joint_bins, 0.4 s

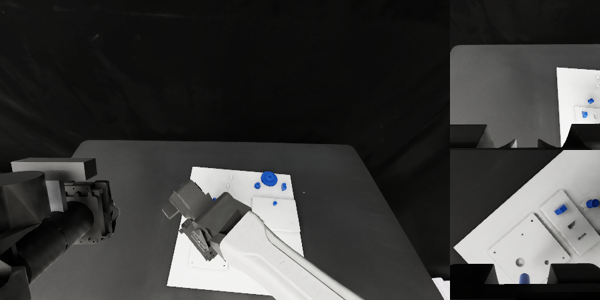R joints 44 117 101 -60 0 1, 298 34 92, 17 17 -97, 68 -73 -1, 14. L joints 0 72 72 -40 0 1, 341 248 235, 76 -1 -64, -2 -100 0, 27. Camera 187 33 632, 63 -6 -77, -5 -100 4

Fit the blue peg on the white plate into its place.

130 129 119 139 128 128 0 128 128 128 128 128 128 92
